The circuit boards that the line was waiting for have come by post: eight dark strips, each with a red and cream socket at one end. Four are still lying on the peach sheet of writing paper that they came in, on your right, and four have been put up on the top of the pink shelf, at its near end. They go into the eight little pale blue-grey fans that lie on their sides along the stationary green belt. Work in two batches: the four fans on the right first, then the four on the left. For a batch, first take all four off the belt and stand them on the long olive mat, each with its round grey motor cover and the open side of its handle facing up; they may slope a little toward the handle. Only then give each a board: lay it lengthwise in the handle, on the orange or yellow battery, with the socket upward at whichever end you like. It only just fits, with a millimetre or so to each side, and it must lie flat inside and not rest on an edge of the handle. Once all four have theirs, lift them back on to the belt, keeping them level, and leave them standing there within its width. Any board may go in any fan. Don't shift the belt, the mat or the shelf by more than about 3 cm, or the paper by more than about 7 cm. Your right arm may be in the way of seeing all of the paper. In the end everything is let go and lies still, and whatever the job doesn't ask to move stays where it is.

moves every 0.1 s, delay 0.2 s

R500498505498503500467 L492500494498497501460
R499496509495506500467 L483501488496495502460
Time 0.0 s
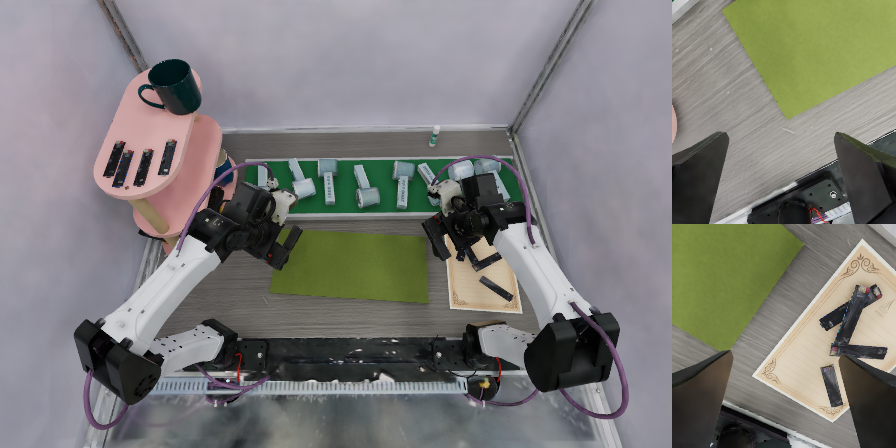C561 R565708352479589540584496555088 L457698346526586544583503445088

R496489525492512500477 L466501476493488502470
R492479542493518500500 L452501467491481503500
R486472564495523501500 L441502454488473503500
R481472574495526501500 L438505444486469503500
R477482579494529501500 L446507444486470502500
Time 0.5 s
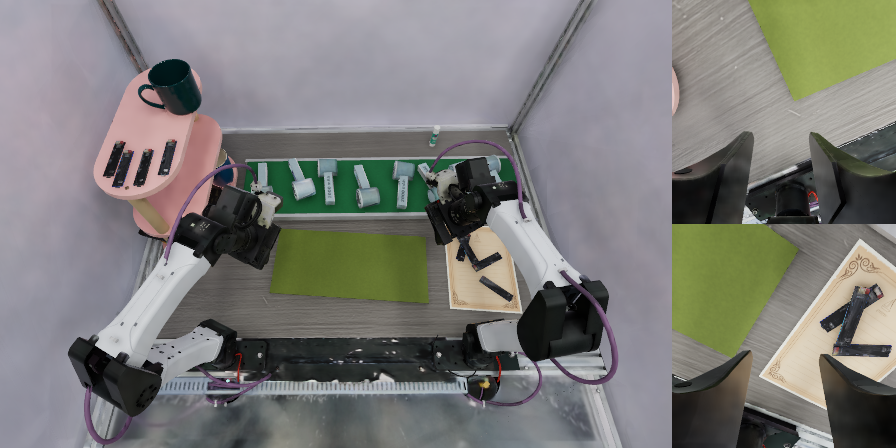C561 R563707360482593532589501546056 L448697341519588543589503455046

R475490579494531500500 L456509446487472501500
R474504575495532500500 L473508459489480500500
R473511573497532500500 L483508471491485500500
R474519563500528501500 L492507483493492500500
R476523555502525501500 L496505490495495500500
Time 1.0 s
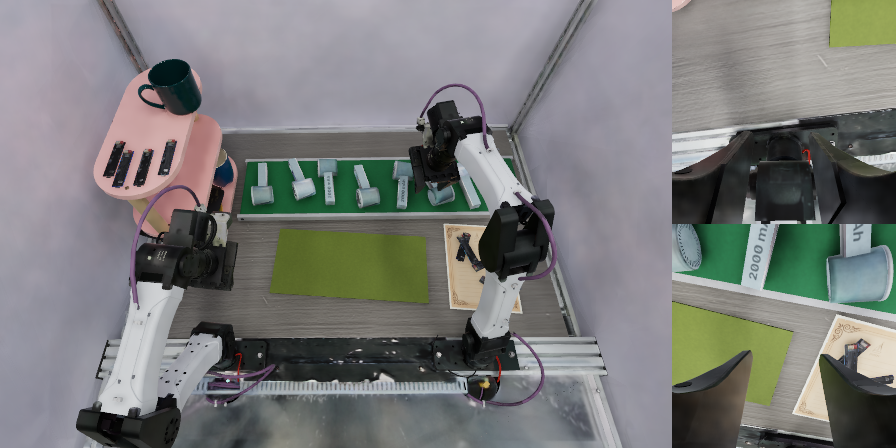C561 R555703391490595530598504519056 L430697326505592540599501487046

R482521536503519501500 L498504494497497500500
R486516527505514501500 L499503495498497500500
R493510512504508500500 L499503496
R496506508504505500500 L499503496
R497505506503503499500 L499502497
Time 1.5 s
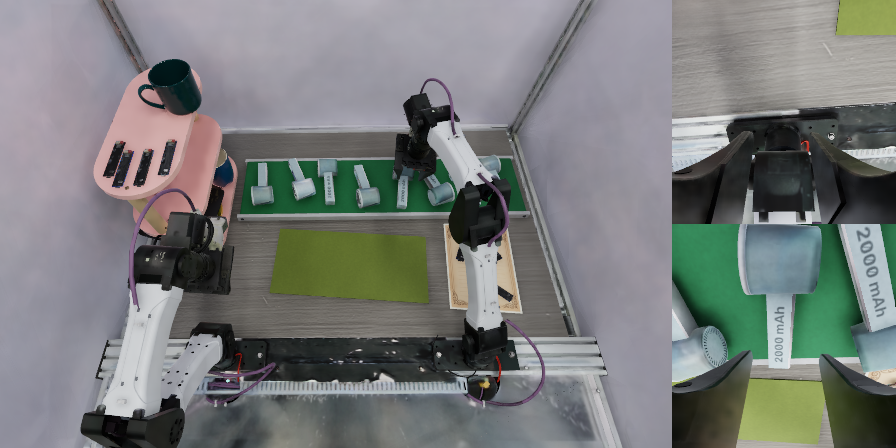C561 R546716410497596529600506493056 L428698323503593536600500492046

R497501505503502499500 L499502498
R497495507505502499500
R497495507505501499500
R497496506504501499500
R497495506504501499500
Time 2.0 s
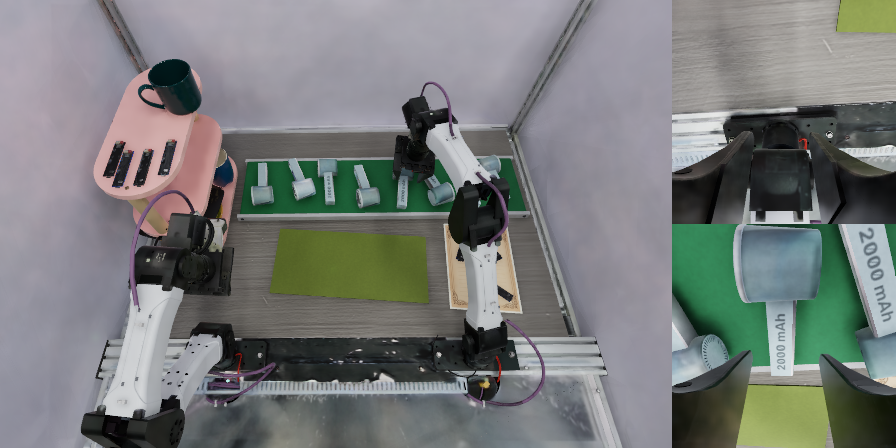C561 R546718410497596529599506489056 L428699322503594534600499494046

R497494505504501499500
R498495504503501500500
R499495503
R501495502
R501496501
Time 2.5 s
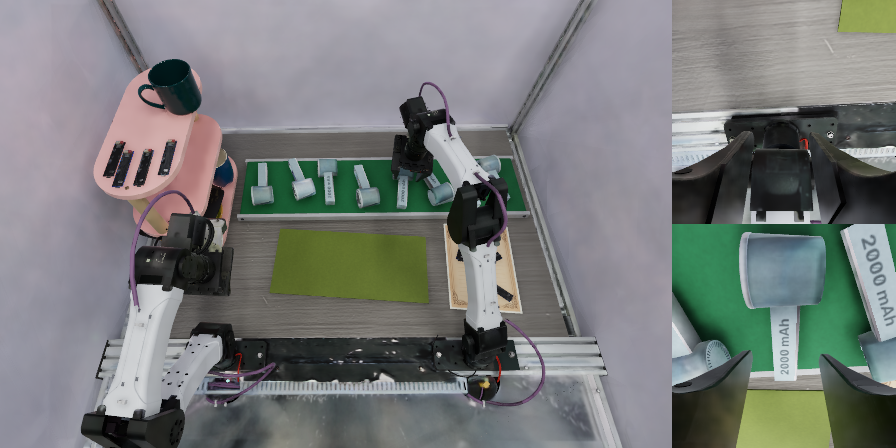C561 R545719412499595531599505488056 L428699322502594535600500494046

R501496501
R501496501
R501496501
R501496501
R501496501
R501496501
R501496501
R501496501
R500497500
R500498499
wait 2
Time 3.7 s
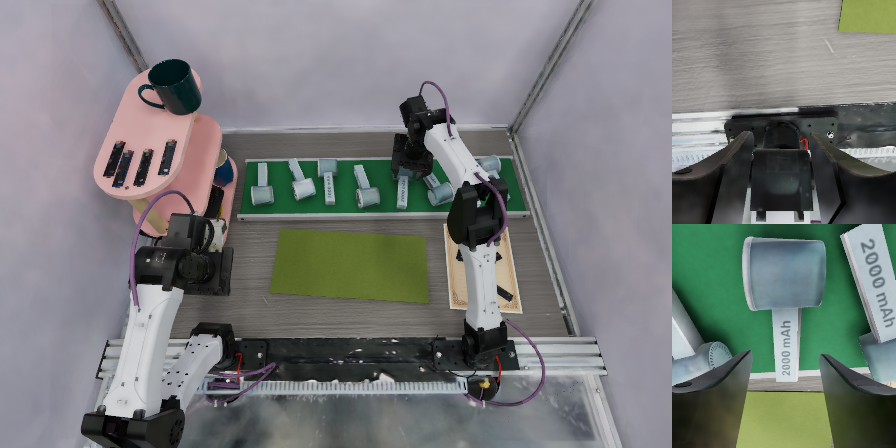C561 R545718412499595532599506488056 L428699322502594535600500494046

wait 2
R499502502501499500500
R498505505502499500500
R498516507
R498524509502500500500
R500533505
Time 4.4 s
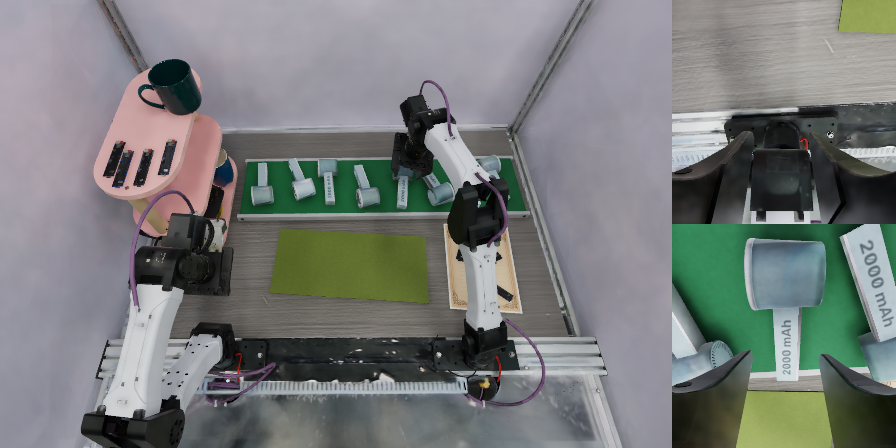C561 R545717413498594533599506488056 L428699322502594535600500494046

R500536503499500500500
R501529502499500499500
R500520503500500500500
R499516503
R500516500
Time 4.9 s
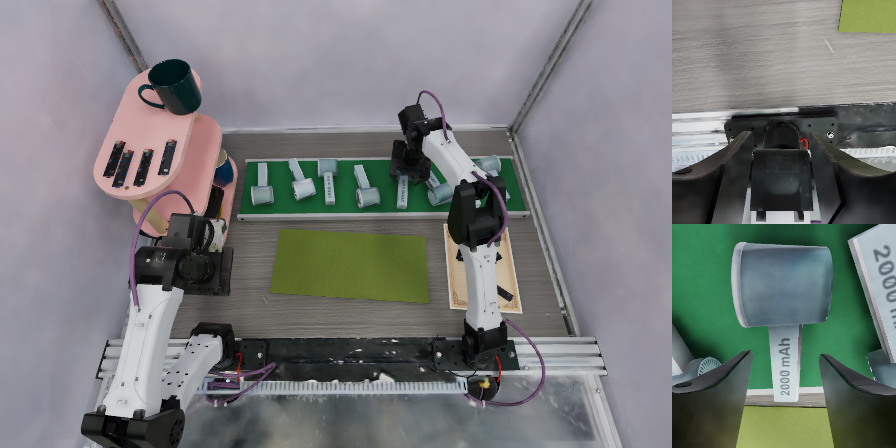C561 R545725413498594533599506488056 L428699322502594535600500494046

R500514500
R500513500
R501513499
R500513498
R501511498
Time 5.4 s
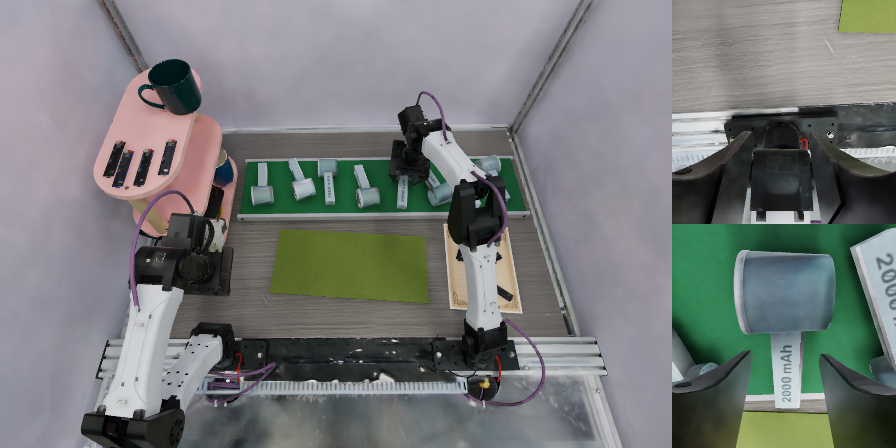C561 R544726414498594534599506488056 L428699322502594535600500494046

R500508499
R500506500
R500505500
R500505500
R500505499
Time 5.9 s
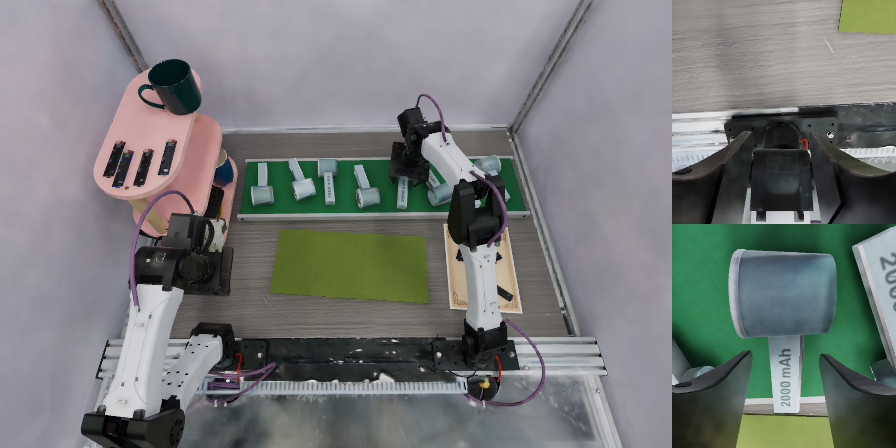C561 R545727413498594534599506488056 L428699322502594535600500494046

R500505499
R500504499
R500503500
R500501500
hold
R500498500
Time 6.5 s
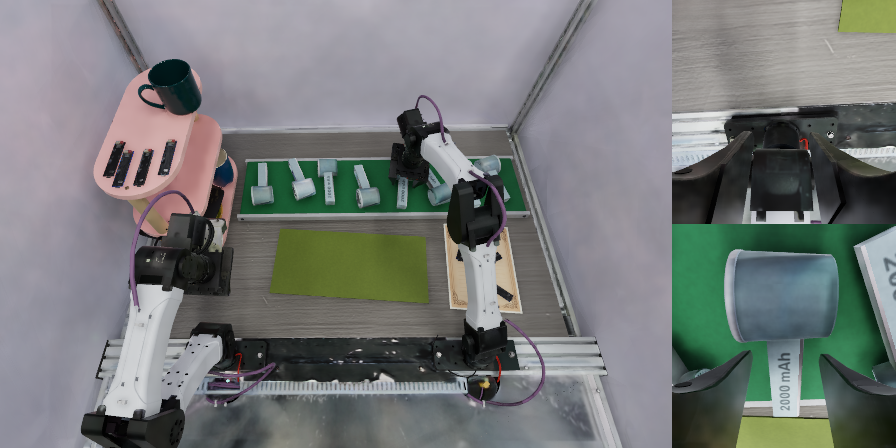C561 R545729413498594533599506488056 L428699322502594535600500494046

R500497500
R500498500
R500498500
R500498500
R500498500
R500498500
R500498500
R500498500500500500460
R500498500500500500460
R500498500500500500468
R500498500500500500486
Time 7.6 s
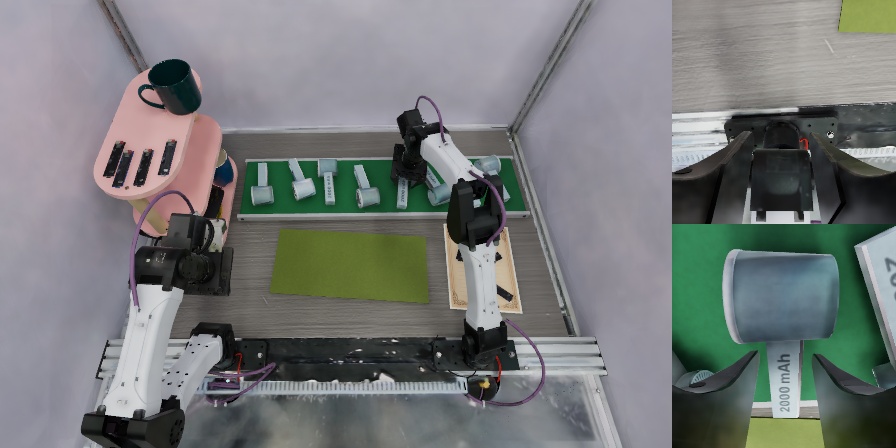C561 R545729413499595532599506488035 L428699322502594535600500494046

R500498500500500500486
R500498500500500500486
R500492497499500500490
R500487494497500500490
R495473492499498506490
R489462492501497511490
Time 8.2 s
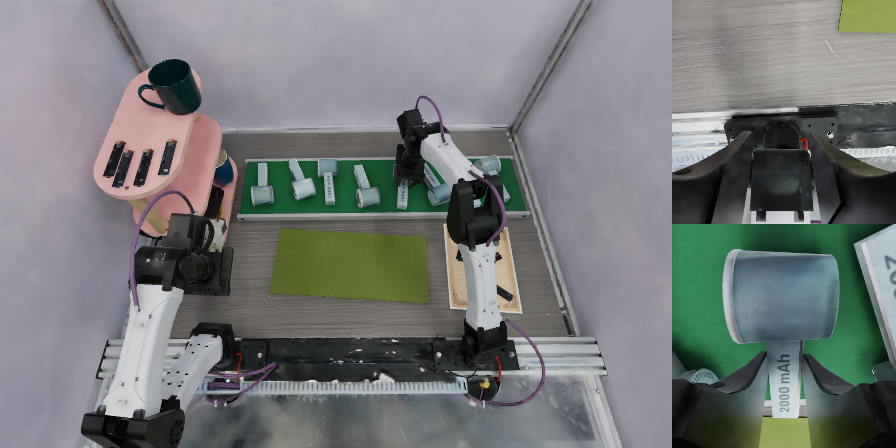C561 R545729413499595531599505488027 L428699322502594535600500494046

R484454485503494522490
R481440479506492531490
R483436463508490540490
R485441453510488545490
R485455440511485548490
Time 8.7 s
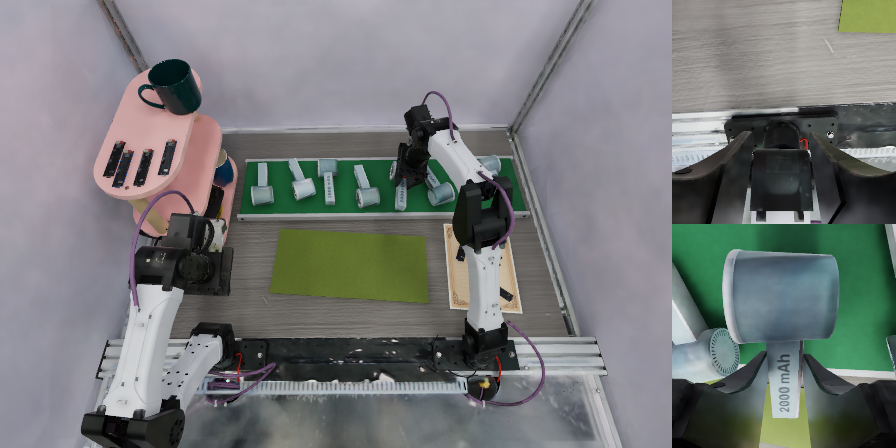C561 R542721406482595527597522490027 L428699322502594535600500494046

R483465433512484549490
R481472427514483549490
R481472423517482548490
R484480430519484543490
R487490437521486538490
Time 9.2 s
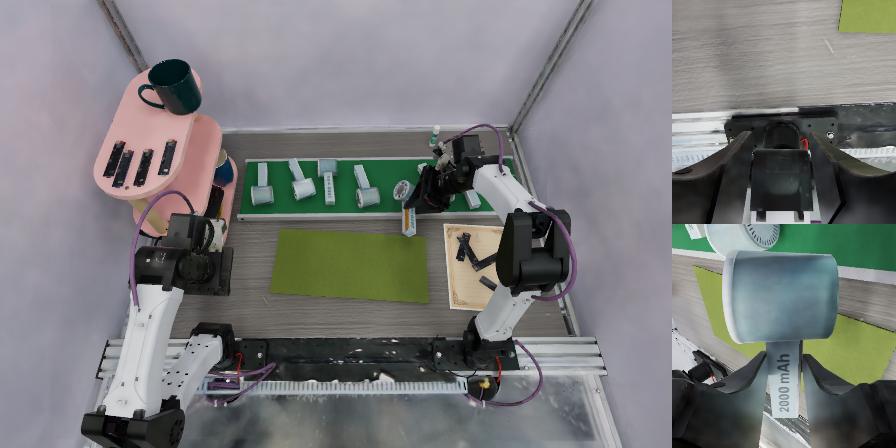C561 R544712381441577526578562494027 L428699322502594535600500494046

R490509454519488530490
R492526465516490523490
R492534481513492516490
R493539489511494512490
R494534494509495509490
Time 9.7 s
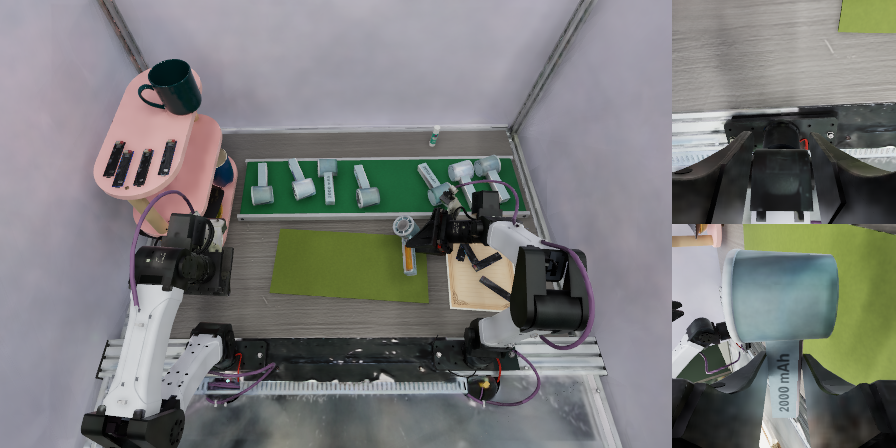C561 R542719354416546527550587506027 L428699322502594535600500494046

R495527495508495508490
R495514497508496507490
R495507496508496507490
R496504494506496506490
R497504493504497505490
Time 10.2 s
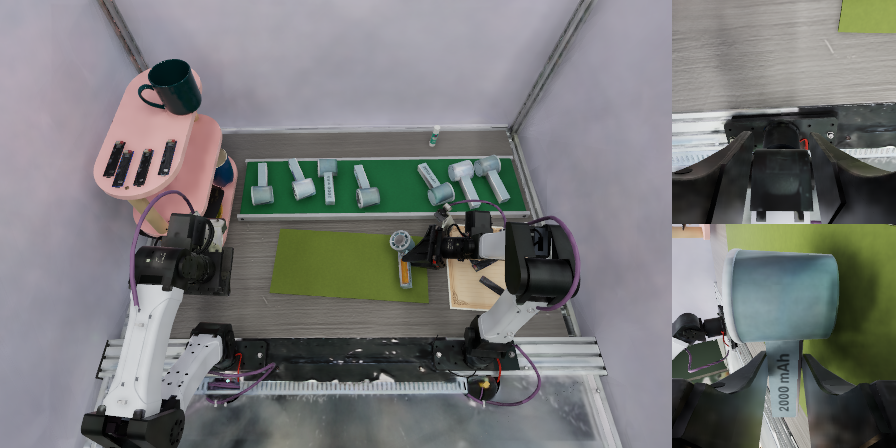C561 R541733353413542526545589508027 L428699322502594535600500494046

R497503492502497504490
R497503491502498503490
R497503491501498503490
R497503491501498503490
R498502492500498502490
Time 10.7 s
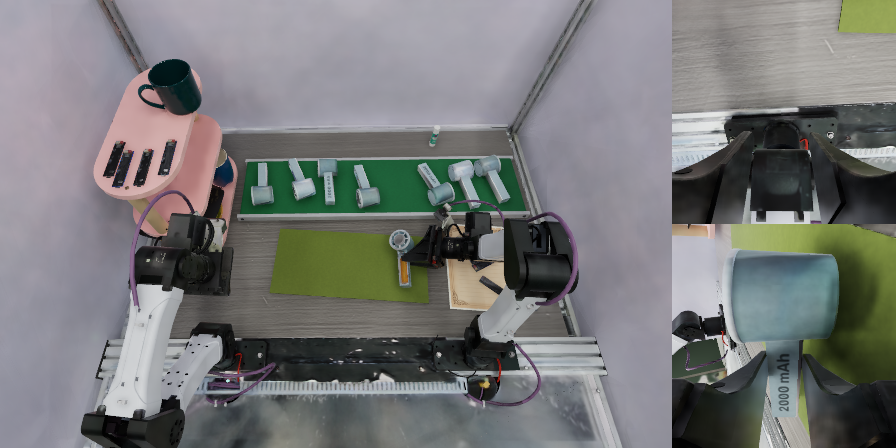C561 R541733353412539526543590511027 L428699322502594535600500494046

R498501493
R498501493
R498501493497499501490
R498501493497499501490
R498501494497499501490
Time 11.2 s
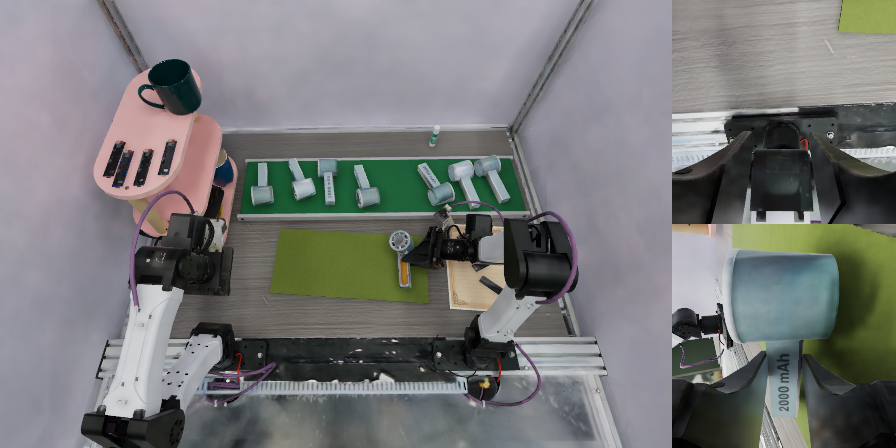C561 R541734353411537527542589515027 L428699322502594535600500494046

R498501495497499501490
R499500496497500501490
R499500497497500501490
R499501497
R499501498
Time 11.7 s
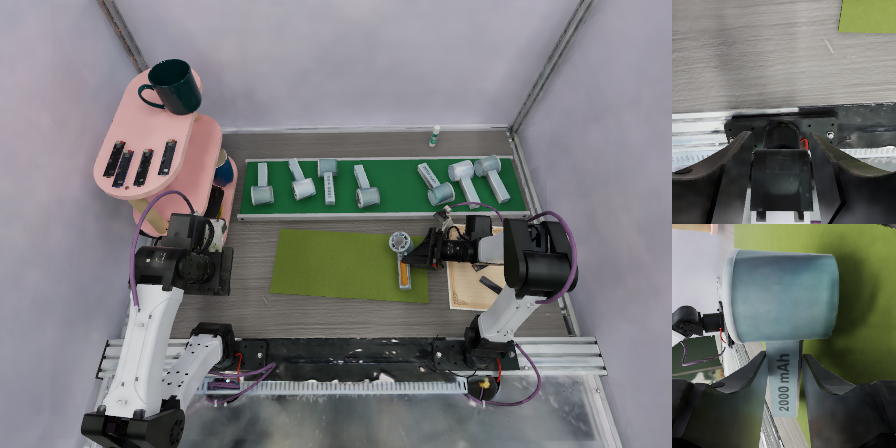C561 R541734352411536526541590515027 L428699322502594535600500494046

hold
hold
R500501499498500500517
R500501499498500500517
R501500499499500500515
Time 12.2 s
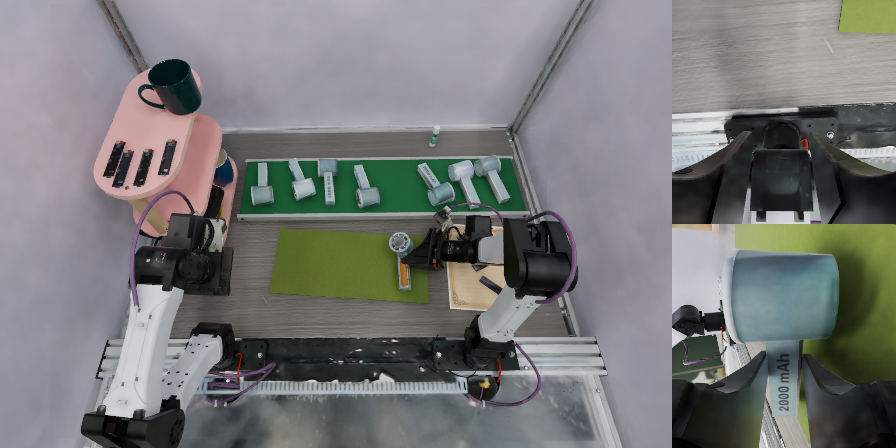C561 R541734351410536526540590515028 L428699322502594535600500494046

R502497505503500499500
R504495507506500499500
R506495508506500499500
R508495509507500499500
R510494510509500499500
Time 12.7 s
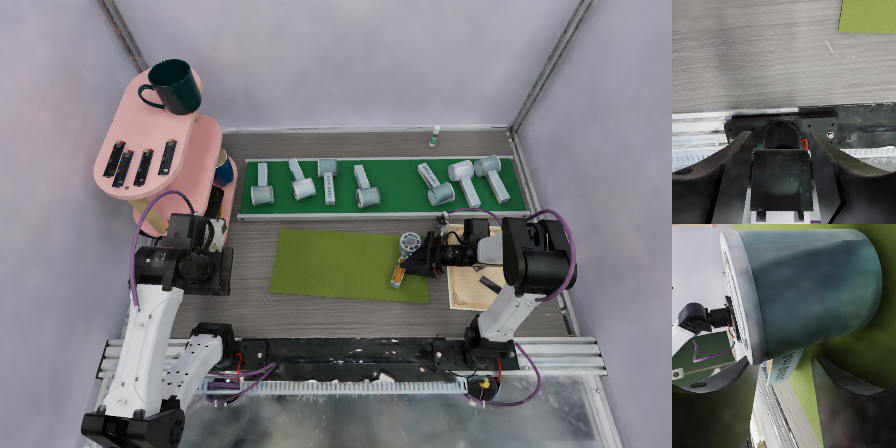C561 R540735348410537522540592506043 L428699322502594535600500494046

R512493512510500499500
R514493514510500499500
R516493515510499499500
R517493516511499499500
R517490514510499499500
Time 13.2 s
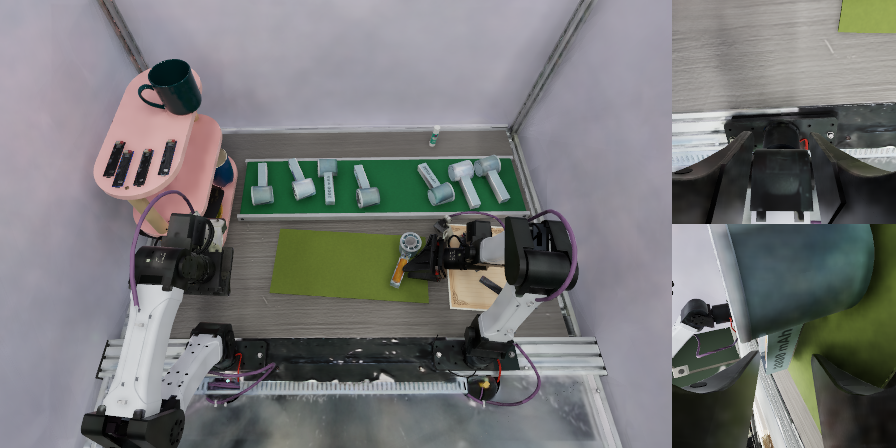C561 R542735345410538521539592503043 L428699322502594535600500494046

R517488511509499499500
R517480510508499500500
R518473511508499500500
R518461513508499500500
R518450514509499498500
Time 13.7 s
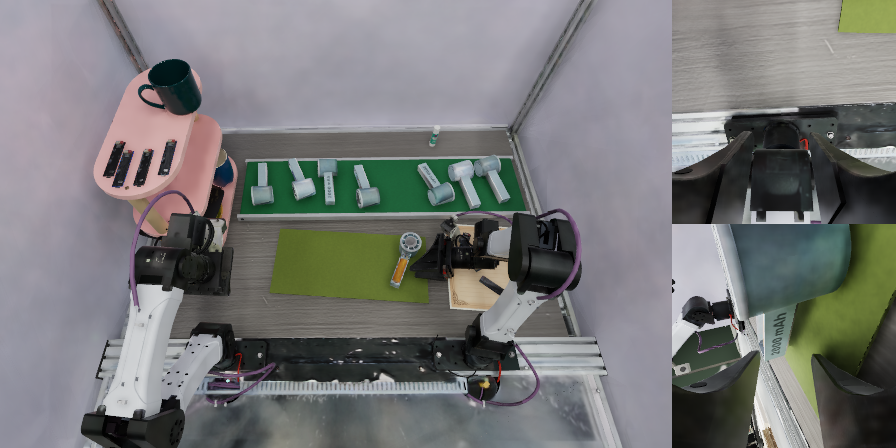C561 R547734345410539520540592502043 L428699322502594535600500494046

R521447523512499493512
R524450529513499489512
R532465542513498481509
R540479552512497474500
R551492564513496468500
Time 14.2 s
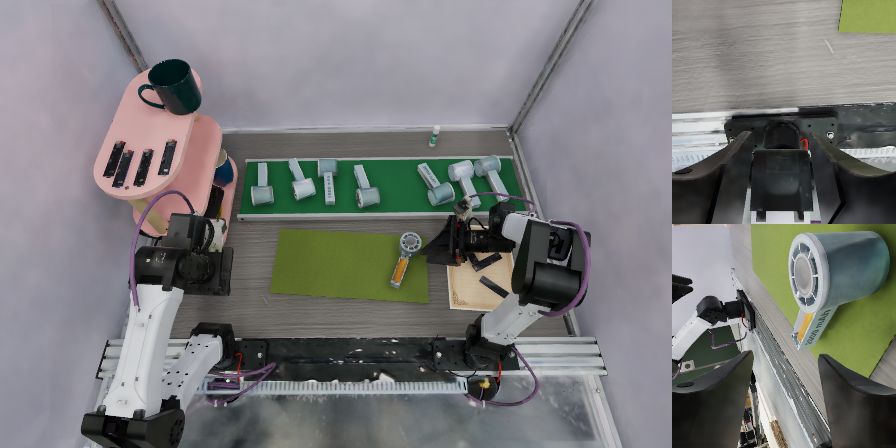C561 R552719351411540521543590507054 L428699322502594535600500494046

R559502571512496464500
R566508571511496462500
R571508571511496460500
R576505569511496459500
R581503567511496458500
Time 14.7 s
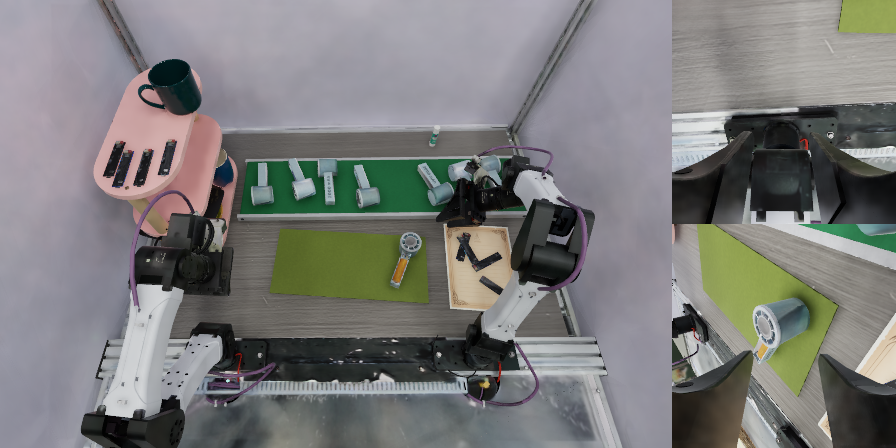C561 R565716373425562522565574516055 L428699322502594535600500494046

R585500564510497456500
R589498561510497455500
R587493557511498457500
R585489554512499459500
R573488544511500466500
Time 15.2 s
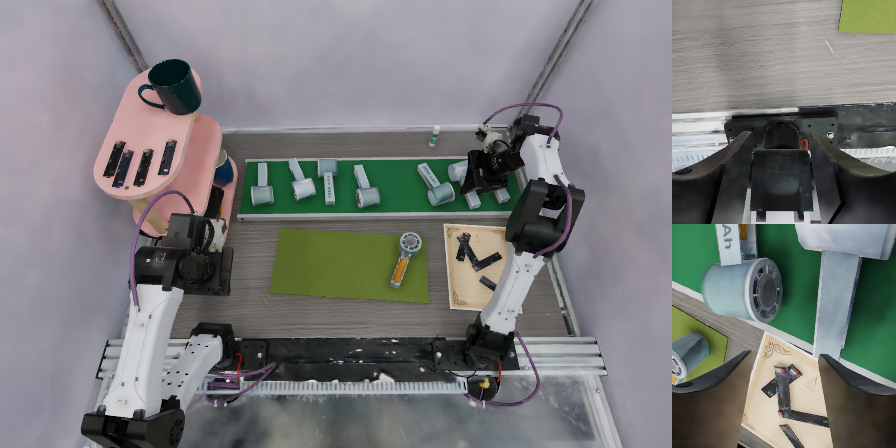C561 R589719398456586526589538526055 L428699322502594535600500494046

R562486537511500471500
R545488524508500479500
R534489515507500485500
R526488511507501489500
R523486511507501491500
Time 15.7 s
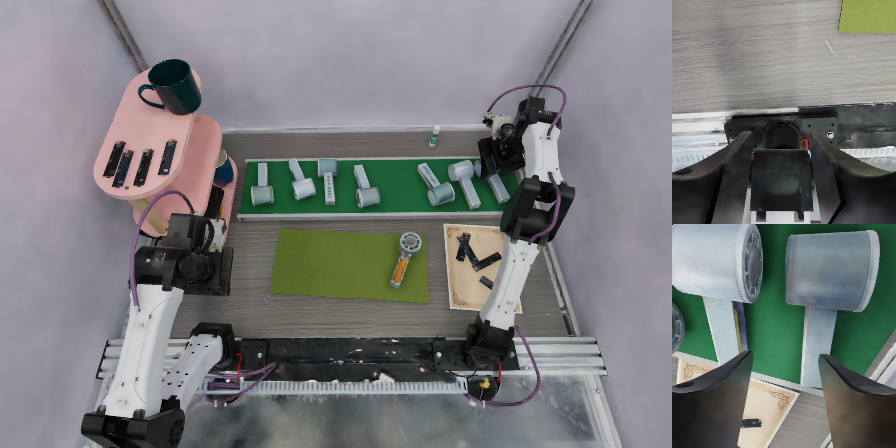C561 R607720413485594531595505530055 L428699322502594535600500494046

R522486511507501492500
R521486511507501492500
R521486511507501492500
R520486512508501492500
R518486512508500493500
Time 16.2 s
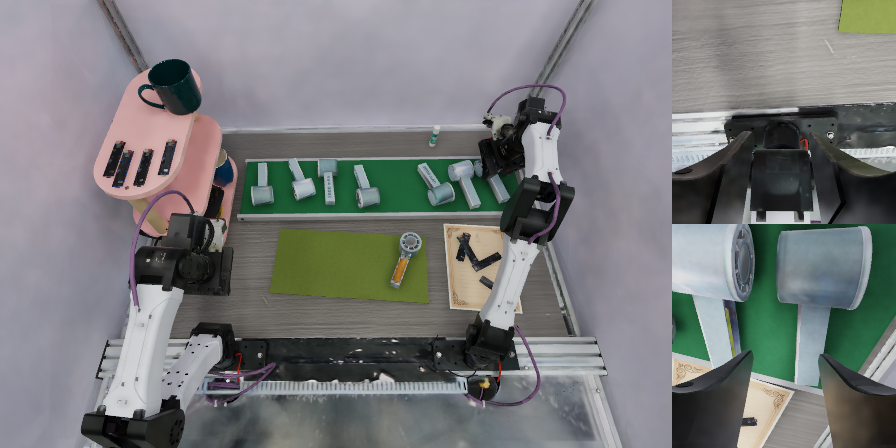C561 R608721413487594531595503530055 L428699322502594535600500494046

R514486512507500495500
R509487510506500497500
R503488508505500498500
R499495503
R498499499
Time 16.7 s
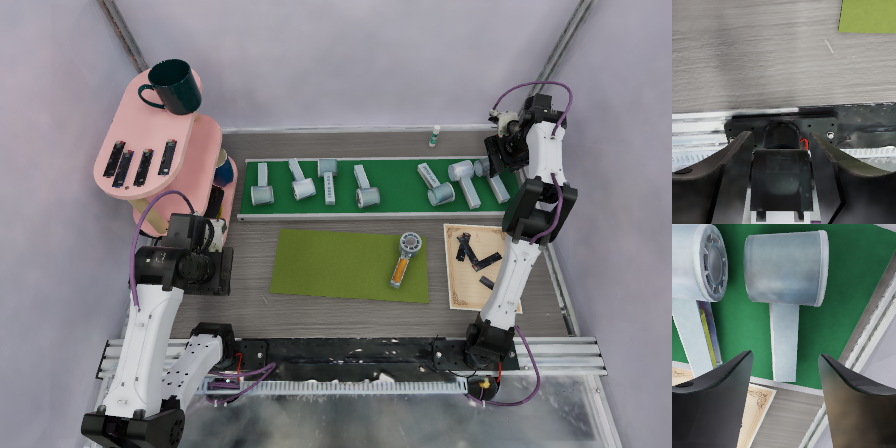C561 R614718415494593535596495529055 L428699322502594535600500494046

R497499498
R498500497
R497500497
R498500497
R498498497
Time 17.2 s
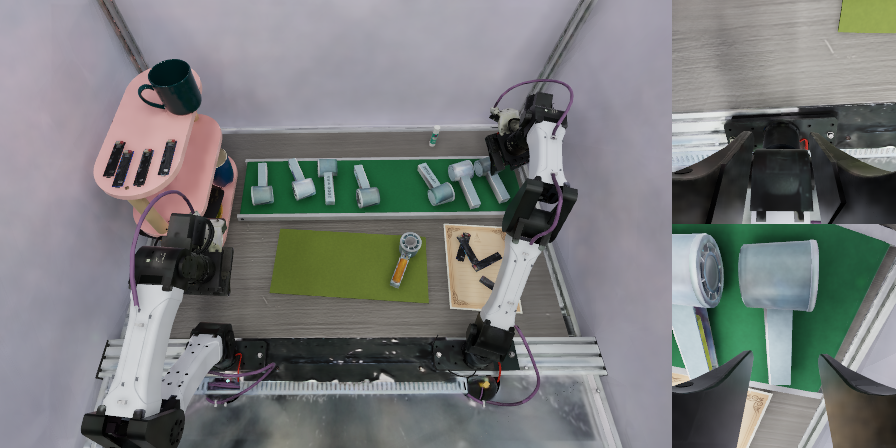C561 R614718416494593537596494529055 L428699322502594535600500494046

R499497498
R499496499
R500496501
R500498501
hold
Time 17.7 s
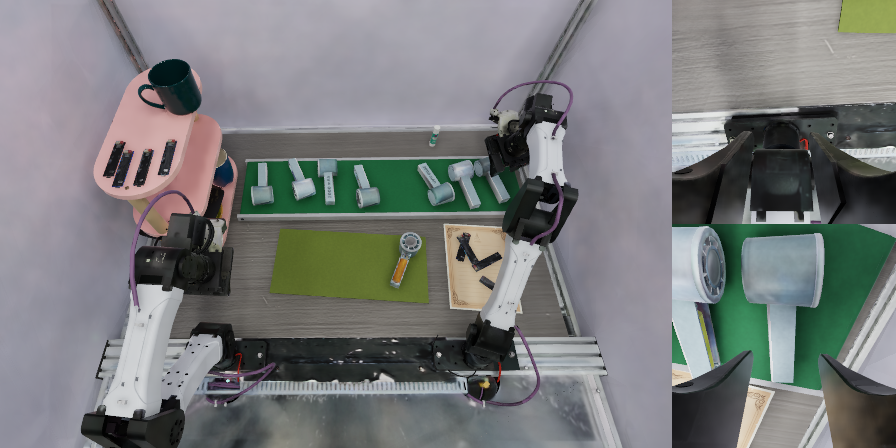C561 R614718415494593536596495529055 L428699322502594535600500494046

hold
R500502505501500500500
R501505508503500500500
R501513510503500500500
R501522511
R498530506
R496532504499500501500
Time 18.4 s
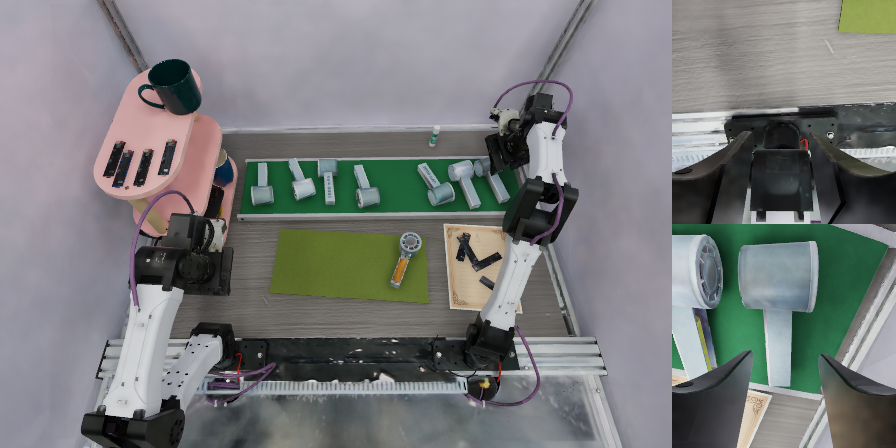C561 R615719417495592538596493529055 L428699322502594535600500494046

R496527502
R496517503500500501500
R496513503
R496510502
R496507502
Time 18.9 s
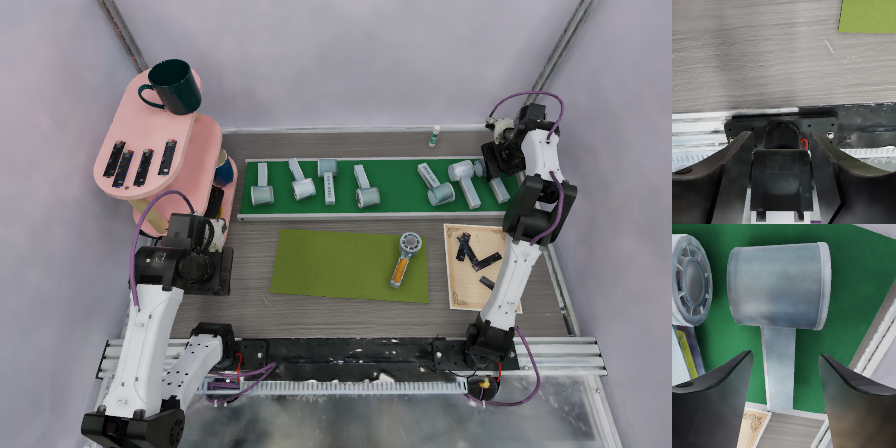C561 R614727417495593537596494529055 L428699322502594535600500494046

R496507501
R495507500
R495507500
R496507500
R496505500
R496504501
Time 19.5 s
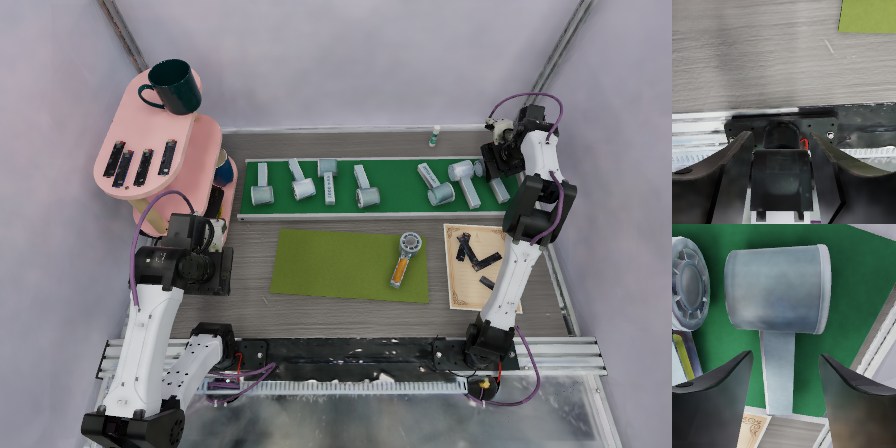C561 R615728417495593538596494529055 L428699322502594535600500494046

R497504500
R498504500
R499504500
R500504499
R500504499
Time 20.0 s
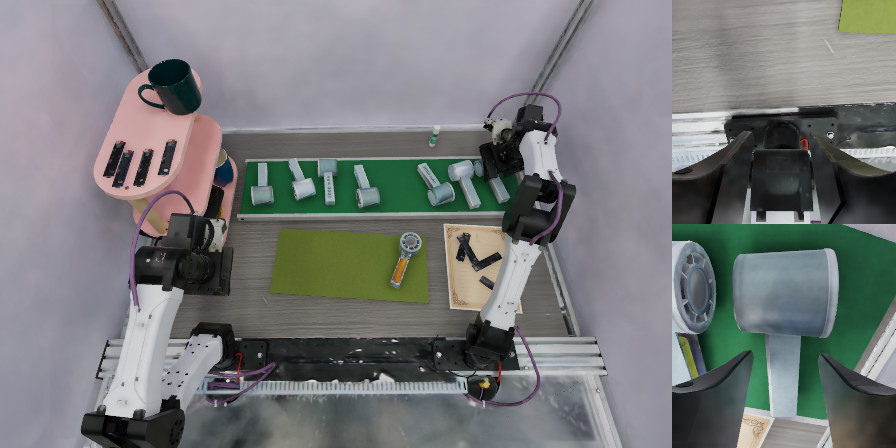C561 R613728417494592538596495529055 L428699322502594535600500494046

R501504499
R500503499
R501503499
R500503499
R500503499
R500503499
R500503499
R500503500
R500502500
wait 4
R501498500500500499460
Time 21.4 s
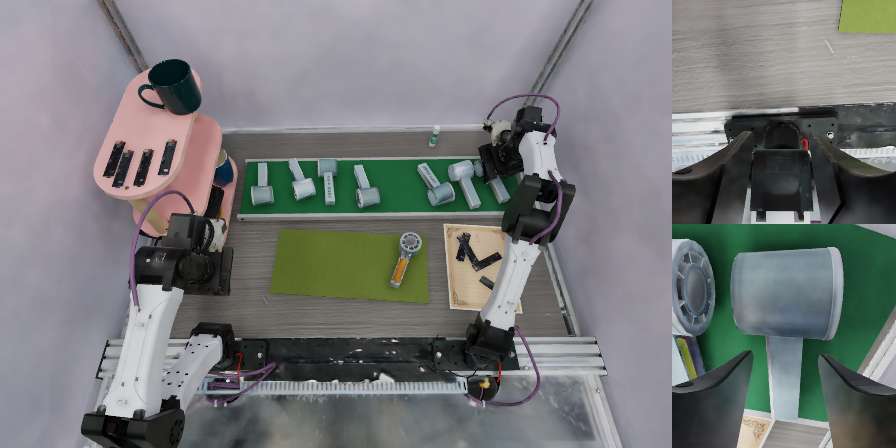C561 R613729417494593537596495529055 L428699322502594535600500494046

R501499500500500499460
R501498500500500499469
R500498500500500500486
R501498500500500500486
R501499500500500500486
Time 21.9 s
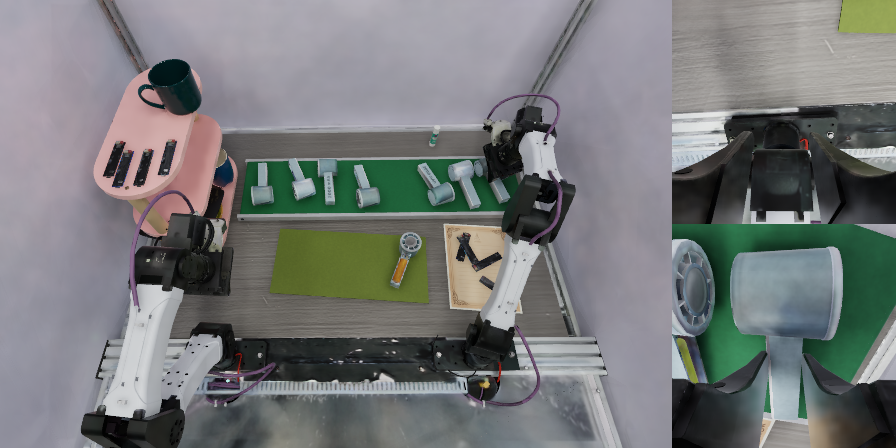C561 R613729417494593537596495529027 L428699322502594535600500494046

R500493498499500500490
R499488495498500500490
R499474489
R499460483
R500442475501499499490
R501425469504499499490
R502410458506499498490
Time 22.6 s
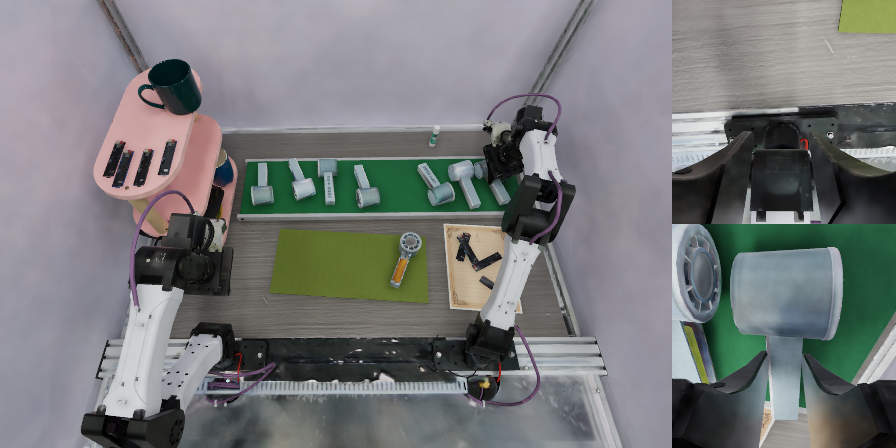C561 R612728414492594532596498529027 L428699322502594535600500494046

R502405448506499498490
R501415446505497499490
R498430450504495500490
R486451469506488500490
R475464485508482500490
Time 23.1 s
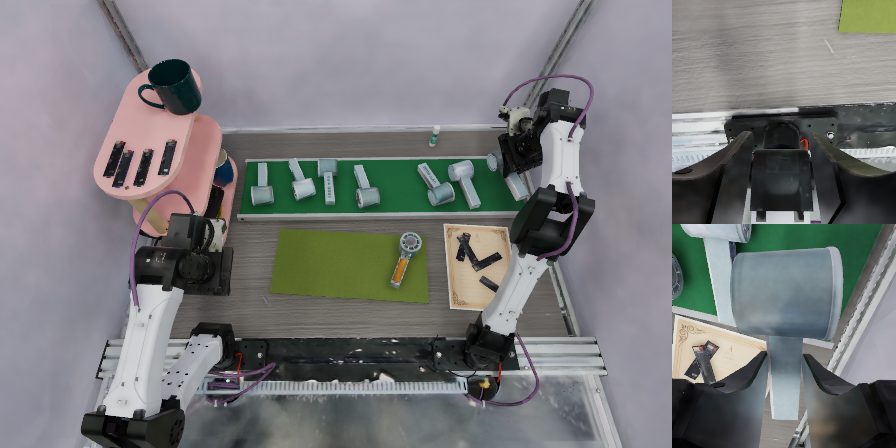C561 R612701401494593537596495529027 L428699322502594535600500495046

R457477506513473499490
R440484522517466498490
R424489532521460498490
R418488539524457499490
R417485536527458499490
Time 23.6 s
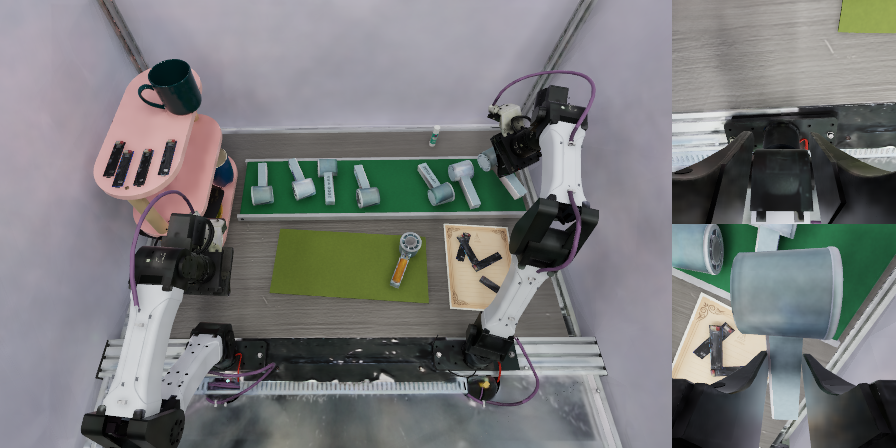C561 R601696399484591539586493550027 L428699322502594535600500495046

R417482533528458500490
R415481525529459501490
R412478521530459502490
R411476513531460503490
R410474508531460504490
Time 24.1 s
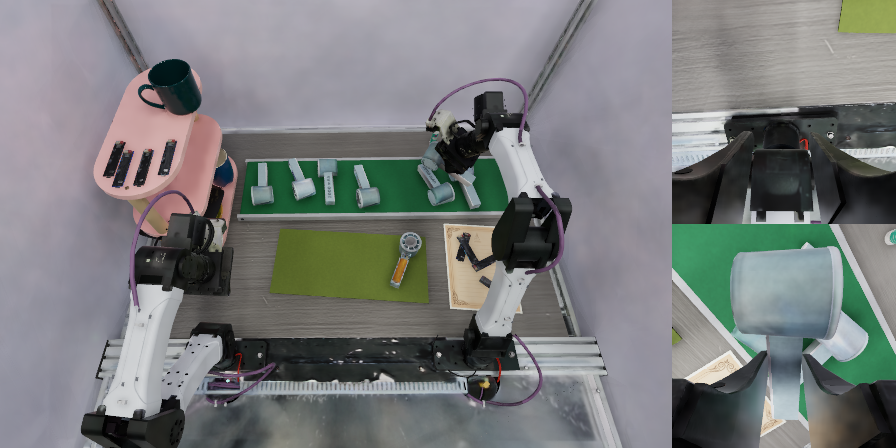C561 R572701408465584541555483582027 L428699322502594535600500495046

R410471501532460506490
R410469496532460507490
R411469488532461508490
R411467482532461509490
R413466474532461511490
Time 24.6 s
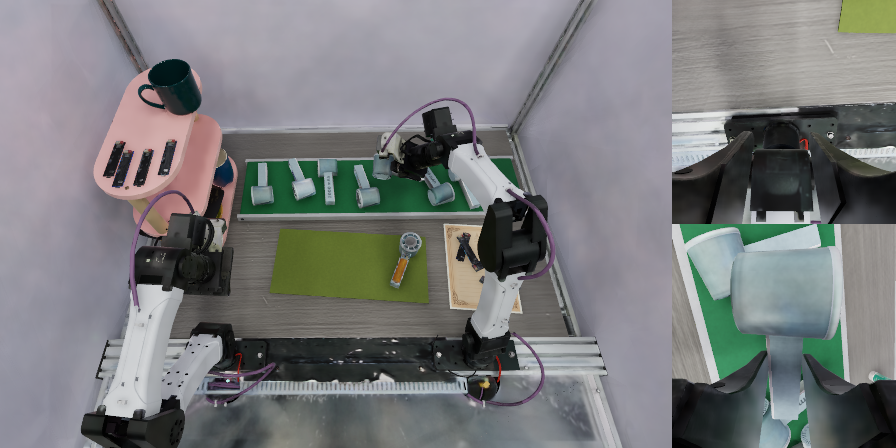C561 R535706407441573535509463593027 L428699322502594535600500495046

R415464469531462513490
R419464462531462514490
R422462457531463515490
R426461450531463517490
R429460445531463518490
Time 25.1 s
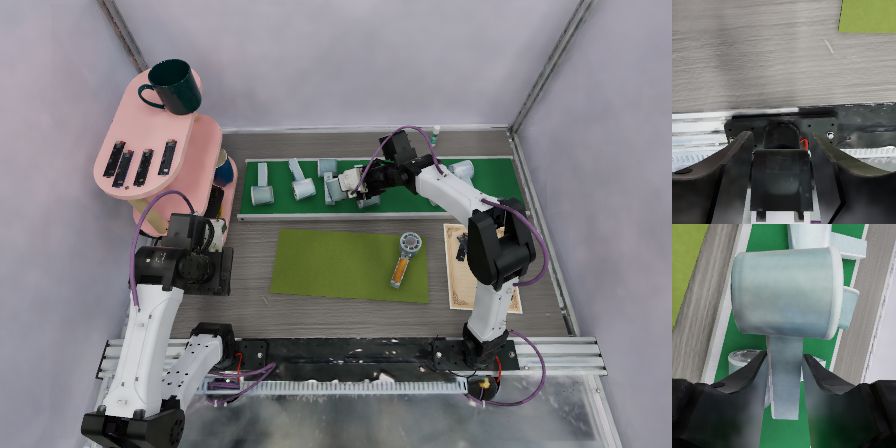C561 R503707394424562519473443577027 L428699322502594535600500495046

R435460440530464520490
R439460437530464521490
R448468440527468521490
R456474445525472521490
R467490459520479519490
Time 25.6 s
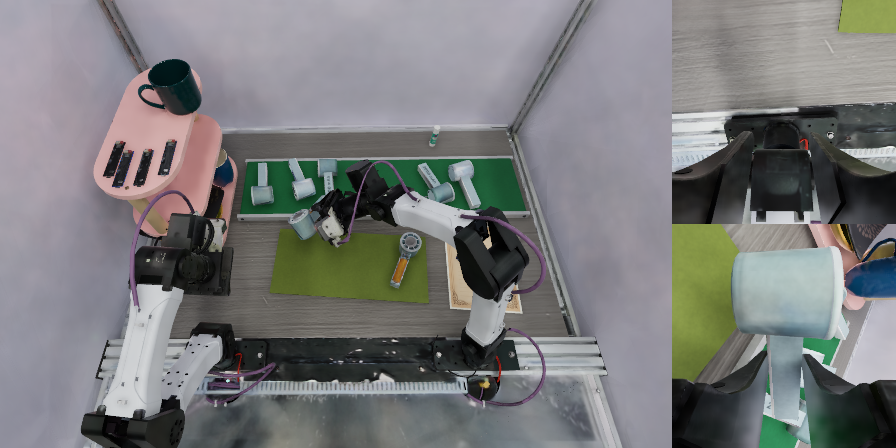C561 R480708374414551499455425549027 L428699322502594535600500495046

R476503471517484517490
R484519486513490514490
R490536494509493510490
R495542497506496507490
R496537497505496506490
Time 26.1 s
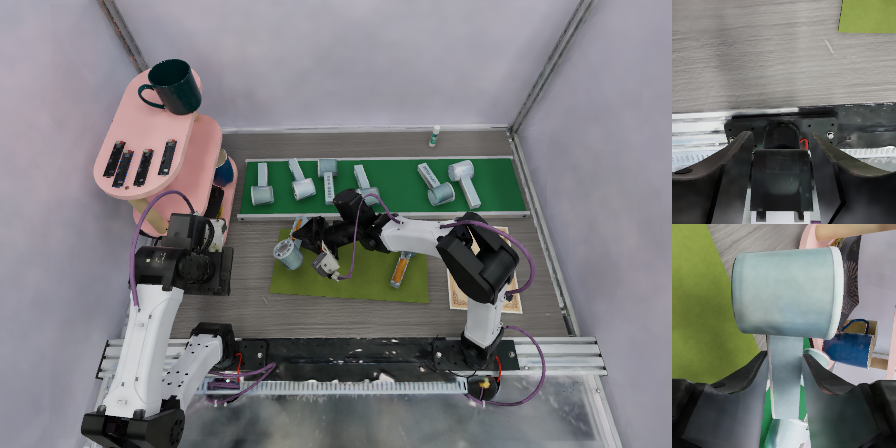C561 R469716357410541484456414525027 L428699322502594535600500495046

R496521498506496508490
R494510499507496508490
R494501499506497508490
R497503498503497506490
R499503496502498504490
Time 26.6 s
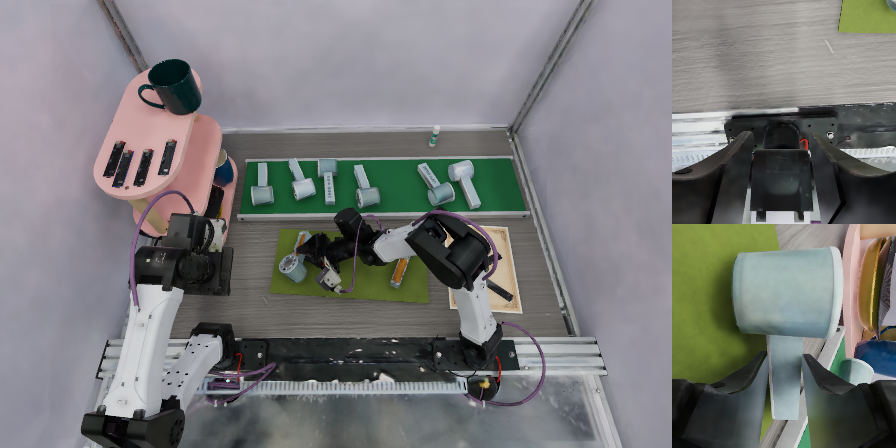C561 R469733356411542483455414523027 L428699322502594535600500495046

R500504496501498502490
R502504495
R502504496
R502504496
R502504495
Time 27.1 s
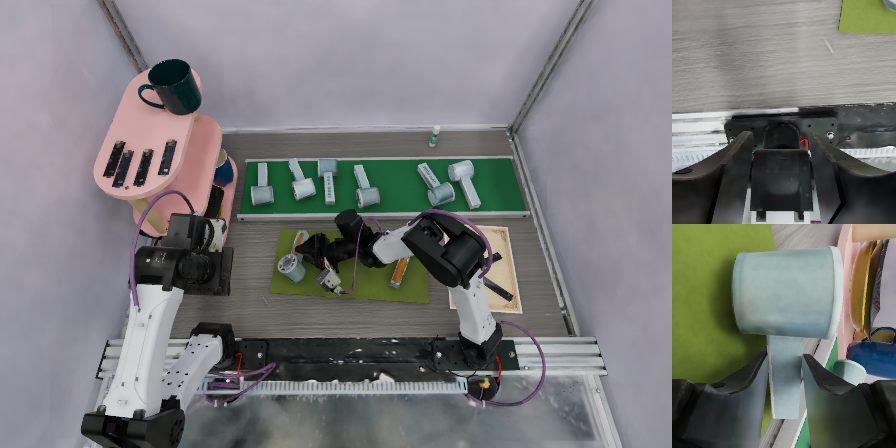C561 R468733357409538483459411520027 L428699322502594535600500495046

R502504496
R502504496
R501504496
R501504496
R502504496
R502504496
